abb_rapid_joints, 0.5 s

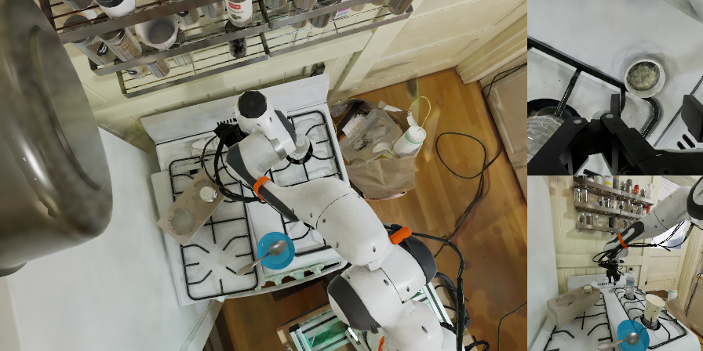R joints 2 40 7 -84 -7 124 84, 719 88 101, 2 -1 -100, 96 28 1, 54. Camera 474 177 1232, 10 -5 -99, -42 -91 0
MoveAbsJ [1.6,40.0,7.3,-84.3,-6.8,124.5,83.7], vmax, fine, tool0;
g_MoveTo 54.1;

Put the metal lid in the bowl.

MoveAbsJ [1.7,41.3,7.3,-82.2,-5.8,123.0,82.6], vmax, fine, tool0;
g_MoveTo 53.5;
